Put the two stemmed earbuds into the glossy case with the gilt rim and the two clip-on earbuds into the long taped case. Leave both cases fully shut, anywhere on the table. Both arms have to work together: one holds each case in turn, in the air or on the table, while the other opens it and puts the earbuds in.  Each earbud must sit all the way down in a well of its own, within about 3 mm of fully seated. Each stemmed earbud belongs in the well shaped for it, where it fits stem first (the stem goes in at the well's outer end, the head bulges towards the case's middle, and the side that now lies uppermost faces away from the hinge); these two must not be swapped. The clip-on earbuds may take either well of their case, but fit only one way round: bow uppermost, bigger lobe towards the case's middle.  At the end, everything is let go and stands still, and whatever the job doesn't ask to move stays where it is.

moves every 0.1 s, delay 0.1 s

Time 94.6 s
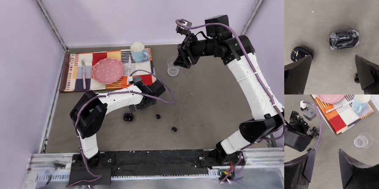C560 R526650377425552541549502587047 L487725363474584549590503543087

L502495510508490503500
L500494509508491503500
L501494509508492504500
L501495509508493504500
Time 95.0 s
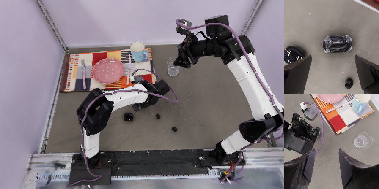C560 R526650377425552541549502587047 L489725366469581550586501551087

L501496508507493504500
L498495506506495504500
L497494505505497504500
L495494503504498504500
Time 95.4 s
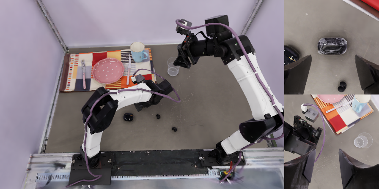C560 R526650377425552541549502587047 L491726368466579551583499556087

L496494503504499503500
L496494503503499503500
L496495503503500503500
L497495502503500503500
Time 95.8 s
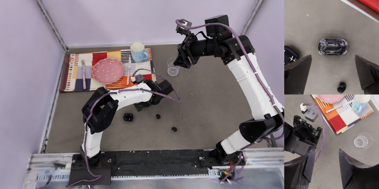C560 R526650377425552541549502587047 L490725368465578552582499557087

L498497501502500502500
L499498500
hold
hold
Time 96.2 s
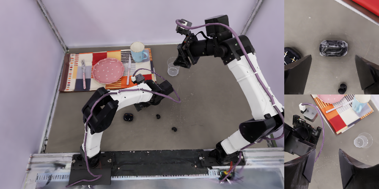C560 R526650377425552541549502587047 L490724369463576554582500557087

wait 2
L500504500
L500507500
L500512501
L499518501499501500500
L498522502
L497523502
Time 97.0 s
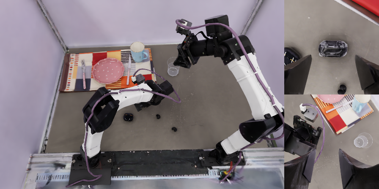C560 R526650377425552541549502587047 L490726369463576554582500557087

L496519501
L497517501
L496516501
L495517502
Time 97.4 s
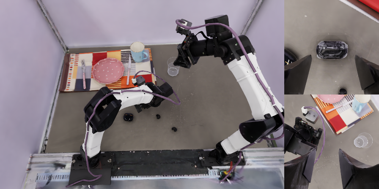C560 R526650377425552541549502587047 L490729369464576554582499557087

L495517501
L494517502
L493516502
L493514501
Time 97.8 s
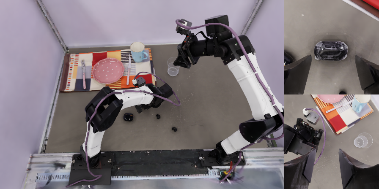C560 R526650377425552541549502587047 L491732369464576555583499556087

L492511501
L493509501
L493509501
L492509500
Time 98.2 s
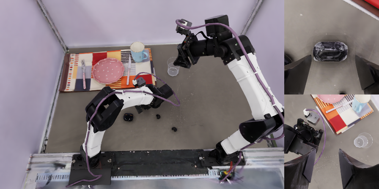C560 R526650377425552541549502587047 L491733370464576555583499556087

L492509500
L493508500
L497504500
hold
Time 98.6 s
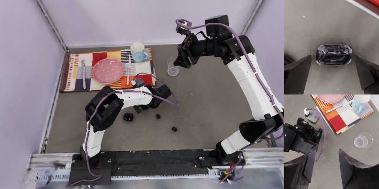C560 R526650377425552541549502587047 L489734370463576554583500556087

L501501499
L501501499
L500501498
hold
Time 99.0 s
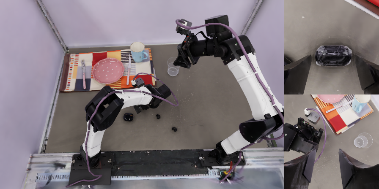C560 R526650377425552541549502587047 L489735370463576554583500556087

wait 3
L501500499500500500460
L501500499500500500460
L501500499500500500460
L501500499500500500460
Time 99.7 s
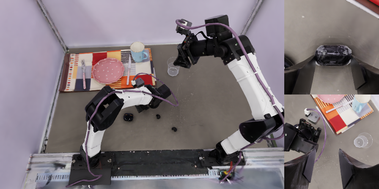C560 R526650377425552541549502587047 L489735370464576554583500556067

L501500500500500500460
L500500500500500500460
L500499500
hold
R499505499496502501500 L500491500
R498510498493503503500 L500483500
R496518497488504505500 L503471498501504497490
